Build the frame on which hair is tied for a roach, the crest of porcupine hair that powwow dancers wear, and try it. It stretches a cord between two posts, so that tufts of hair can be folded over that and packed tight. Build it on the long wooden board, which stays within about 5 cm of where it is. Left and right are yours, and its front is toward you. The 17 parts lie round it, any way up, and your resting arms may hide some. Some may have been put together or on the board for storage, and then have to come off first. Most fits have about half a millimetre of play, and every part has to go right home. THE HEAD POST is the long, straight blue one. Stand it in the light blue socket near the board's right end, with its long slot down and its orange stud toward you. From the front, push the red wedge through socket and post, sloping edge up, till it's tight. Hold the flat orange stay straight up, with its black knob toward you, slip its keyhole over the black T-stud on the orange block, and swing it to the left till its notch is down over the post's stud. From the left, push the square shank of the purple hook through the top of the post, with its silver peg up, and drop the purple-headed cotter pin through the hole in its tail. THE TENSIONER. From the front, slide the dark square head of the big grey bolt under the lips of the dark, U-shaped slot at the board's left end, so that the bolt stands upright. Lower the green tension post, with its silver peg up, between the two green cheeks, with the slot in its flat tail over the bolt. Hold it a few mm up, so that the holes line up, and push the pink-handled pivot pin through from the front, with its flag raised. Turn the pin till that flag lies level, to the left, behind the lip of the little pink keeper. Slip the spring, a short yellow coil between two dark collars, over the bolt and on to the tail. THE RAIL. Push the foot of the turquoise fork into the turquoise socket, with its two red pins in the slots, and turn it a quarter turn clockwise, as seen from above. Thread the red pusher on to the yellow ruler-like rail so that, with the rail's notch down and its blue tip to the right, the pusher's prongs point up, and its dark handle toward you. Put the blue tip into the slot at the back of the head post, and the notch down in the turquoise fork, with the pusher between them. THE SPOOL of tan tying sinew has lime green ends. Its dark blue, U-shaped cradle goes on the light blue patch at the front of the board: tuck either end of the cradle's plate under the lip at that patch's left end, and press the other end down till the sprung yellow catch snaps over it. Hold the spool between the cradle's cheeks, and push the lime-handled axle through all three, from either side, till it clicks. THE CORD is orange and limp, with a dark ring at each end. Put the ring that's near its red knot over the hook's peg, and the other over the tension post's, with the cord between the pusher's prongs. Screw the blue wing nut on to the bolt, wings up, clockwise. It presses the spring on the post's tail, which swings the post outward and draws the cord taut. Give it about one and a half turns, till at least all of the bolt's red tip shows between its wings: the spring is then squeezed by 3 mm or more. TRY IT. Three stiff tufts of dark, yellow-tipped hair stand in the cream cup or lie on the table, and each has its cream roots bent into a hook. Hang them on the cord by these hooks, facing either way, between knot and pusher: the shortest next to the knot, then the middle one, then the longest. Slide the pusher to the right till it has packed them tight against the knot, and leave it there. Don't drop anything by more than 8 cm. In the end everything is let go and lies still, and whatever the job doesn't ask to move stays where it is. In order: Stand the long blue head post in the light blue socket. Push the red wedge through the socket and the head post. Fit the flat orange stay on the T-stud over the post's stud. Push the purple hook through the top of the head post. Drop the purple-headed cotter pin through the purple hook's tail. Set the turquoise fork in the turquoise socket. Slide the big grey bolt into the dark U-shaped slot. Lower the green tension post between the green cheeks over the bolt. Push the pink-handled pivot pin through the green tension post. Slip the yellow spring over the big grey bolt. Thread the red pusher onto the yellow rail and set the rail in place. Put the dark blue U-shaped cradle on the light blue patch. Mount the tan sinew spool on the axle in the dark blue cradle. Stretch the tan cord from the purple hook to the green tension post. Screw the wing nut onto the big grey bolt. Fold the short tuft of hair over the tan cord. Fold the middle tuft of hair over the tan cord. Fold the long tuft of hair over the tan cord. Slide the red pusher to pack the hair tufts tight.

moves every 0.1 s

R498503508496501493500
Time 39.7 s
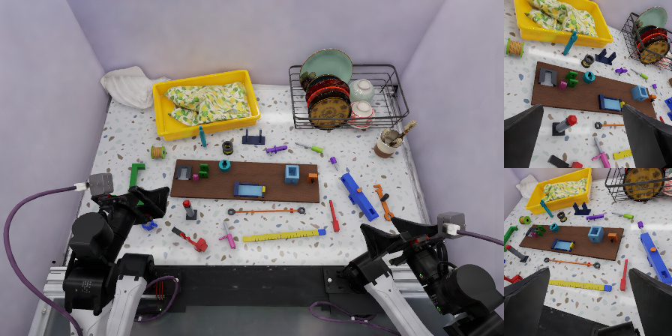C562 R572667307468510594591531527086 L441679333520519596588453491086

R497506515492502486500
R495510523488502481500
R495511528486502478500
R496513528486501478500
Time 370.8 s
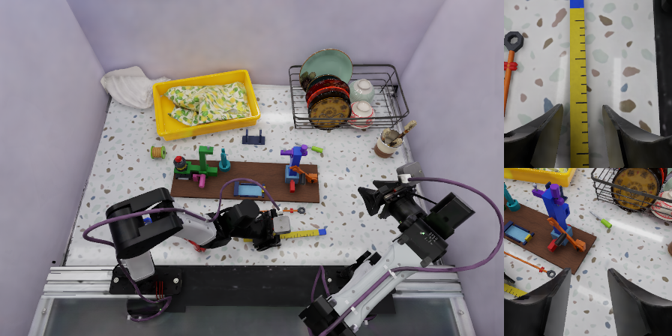C562 R575681336459521589591500542039 L525740320586551506507501400043

L506498505500497501500
L506498505500497501500
L505498505500497501500
L504498505500497501500
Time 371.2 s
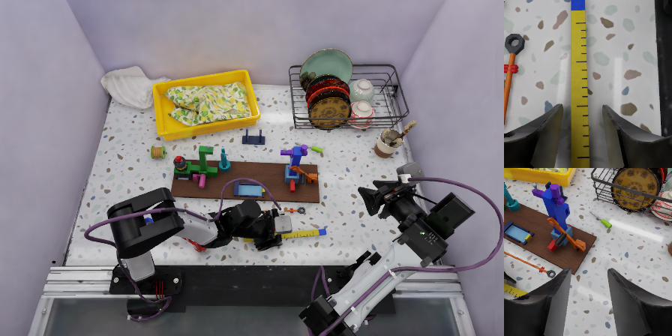C562 R575681336459521589591500542039 L526740320586551507508501400043

L502498504
L501498502
L501498501
L501498501
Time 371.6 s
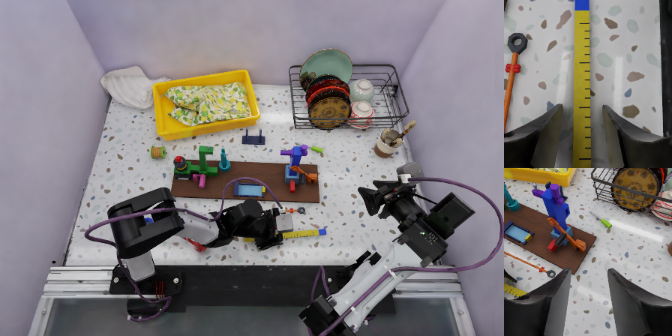C562 R575681336459521589591500542039 L526740321585552508509501400043

L501498500
L501498500
L501498500
L501498500
L501498500
L501498500
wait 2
L501498501500500499463
L501498500500500499463
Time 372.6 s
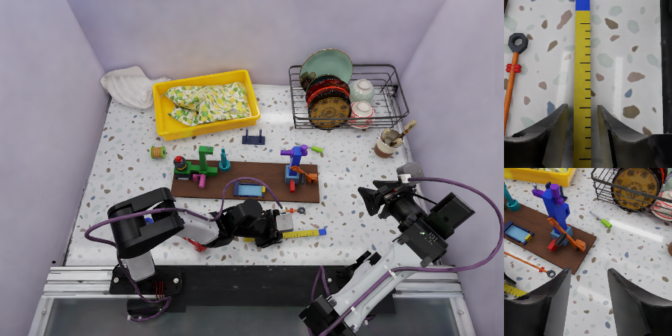C562 R575681336459521589591500542039 L526740321585552509510501400025

L501499501500500499475
L501499501500500499490
L501499500500500499490
L500499500500500499490
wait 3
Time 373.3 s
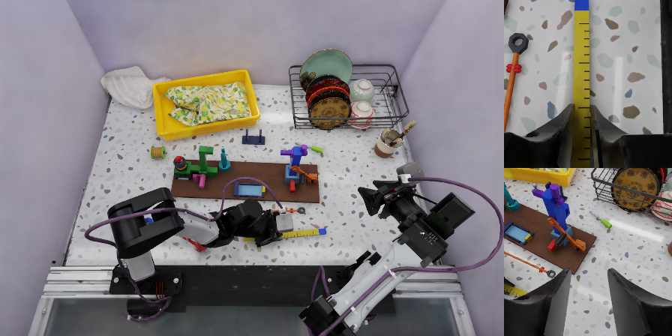C562 R575681336459521589591500542039 L526739321585552509510501400018

hold
hold
hold
hold
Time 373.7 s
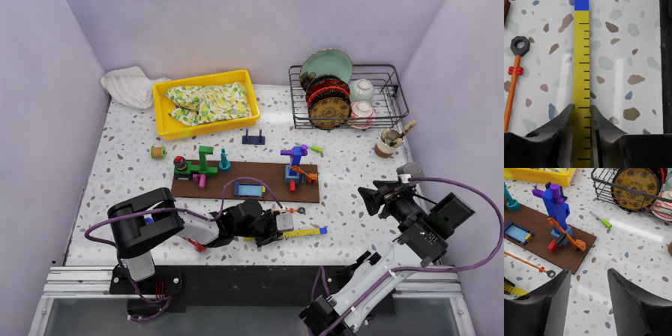C562 R575681336459521589591500542039 L526739321586551509510501400018

hold
L499502499
L493493496495500503490
L488484494491500505490
L479473498485496504490
L474462505481492500490
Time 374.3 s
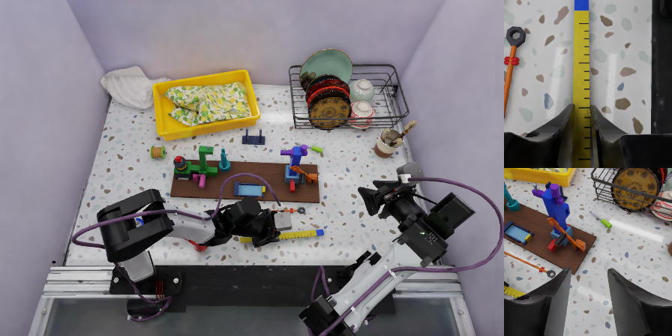C562 R575681336459521589591500542039 L523736320584554507512494401018

L479466508483492499490
L476470508482490498490
L474473504480491499490
L477476503482492499490
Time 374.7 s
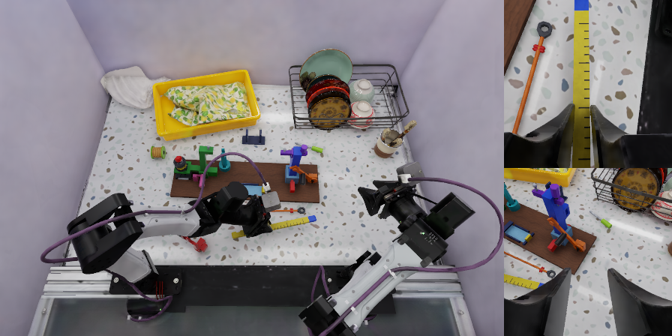C562 R575681336459521589591500542039 L516726325585552509523479405018

L474470506482490497490
L474468504481490496490
L478474502483492497490
L477469504482490496490
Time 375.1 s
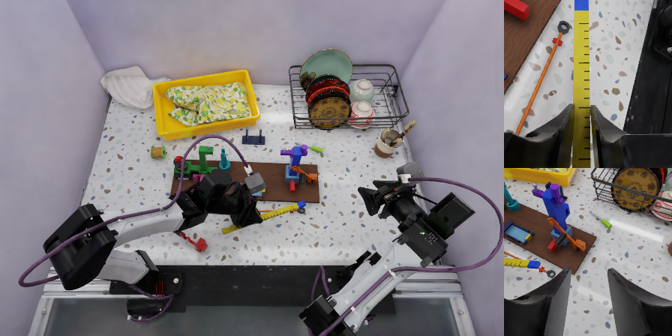C562 R575681336459521589591500542039 L509718328586550513533465413018

L478467503481490495490
L482472502484492496490
L482467504483491494490
L481465503482490493490
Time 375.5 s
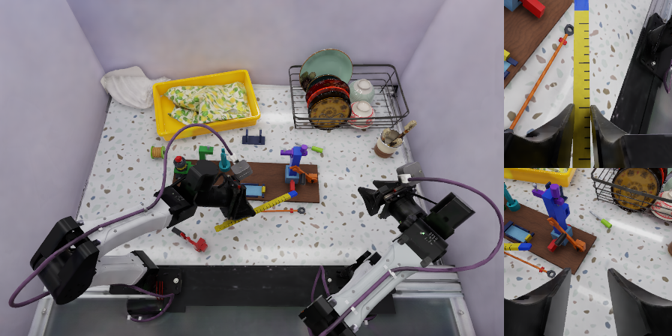C562 R575681336459521589591500542039 L503711331586548516541451423018

L478463506478488492490
L477459507478486491490
R499497510503498495500 L480460506477487490490
R498493519506497490500 L481464504476487490490
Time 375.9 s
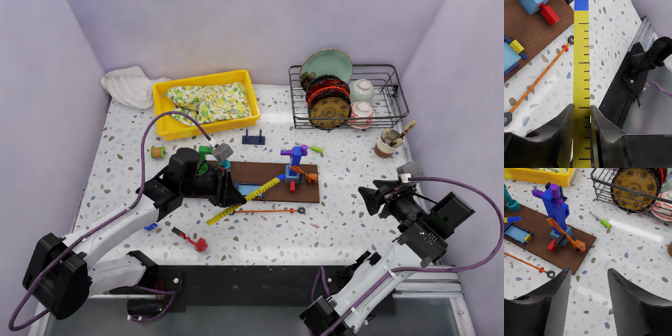C562 R575681337458521588590499543039 L497701336587544522548435441018

R489490525511494487500 L482468504476488490490
R485486527514494487500 L483470504476488490490
R479483526518495490500 L485471505476488490490
R475481525521496492500 L486472506476488490490
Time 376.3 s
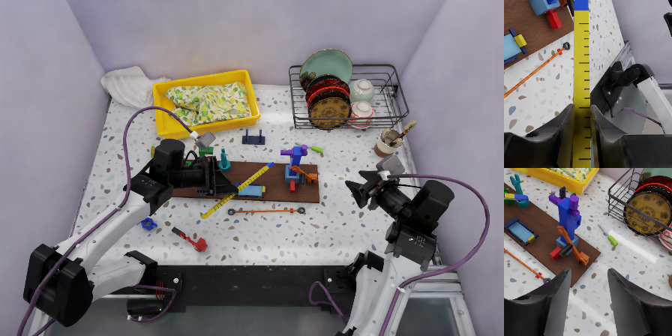C562 R567680342447519583582486555039 L492695339587542527549422461018

R470483522523495493500 L488475506476488489490
R468483521524495493500 L489477506477489489490
R481483518519499495500 L493482502482493491490
R480485517520499495500 L494483503482493491490
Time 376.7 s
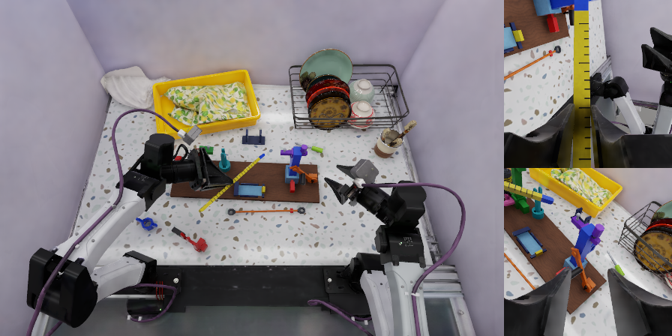C562 R553679345435508575570470564039 L488690343587540531545412487018

R477489516520497494500 L494483504482492491490
R481494514516498495500 L494486504485493493490
R476496513517495493500 L494487506483492492490
R476493515521495492500 L494488506481491491490
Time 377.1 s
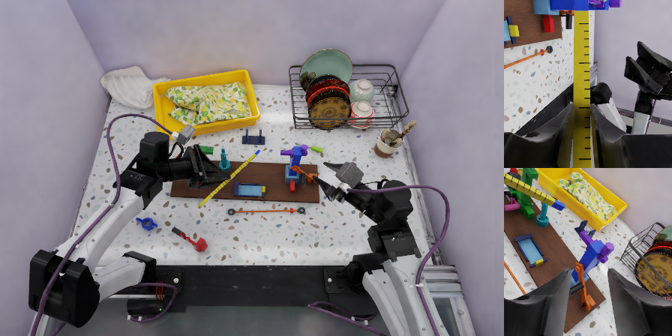C562 R545680346429505570564462567039 L487688345586539533541409501018

R466494515524491491500 L494489508479490489490
R460495513525488491500 L494490509477488488490
R461491514527489493500 L496492508477488488490
R462485513530490495500 L497495507476488487490
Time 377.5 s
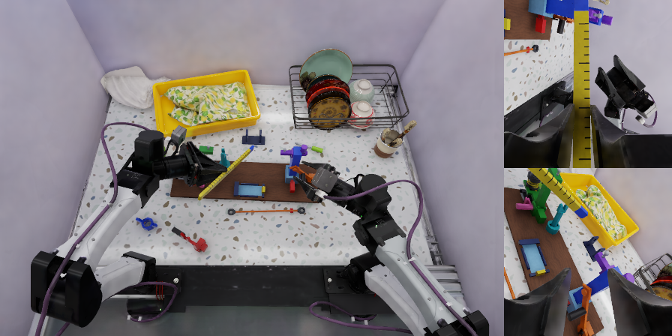C562 R531685349417504556546447571039 L485684349585537537529408526018

R461482511531490497500 L499500502478489489490
R461480509532490498500 L499506498479491490490
R461481507533490499500 L499507496485494493490
R461479505533491500500 L499504496491496496490
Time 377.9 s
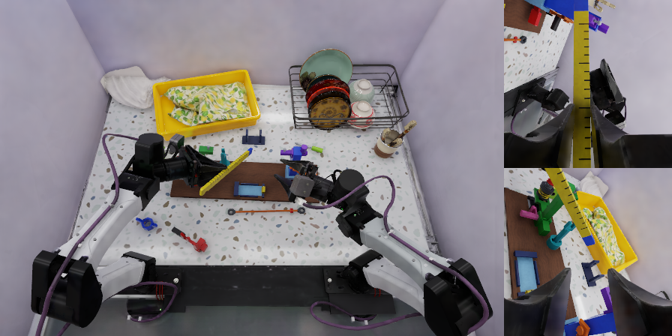C562 R519688352411501545533434567039 L485685349585537538519412543018

R460483503533491500500 L499501497496498498490
R463484501531492500500 L499500497
R472480501527495502500 L499502497
R479479501522497503500 L499503497
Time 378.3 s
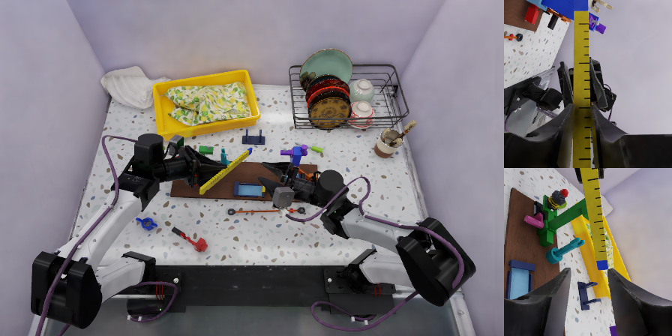C562 R507693352406500534520420557039 L485684349585536538516413546018

R483478501518498504500 L499504497
R484482502515499503500 L499504498
R485487501511499503500 L499503499
R487488501510500502500
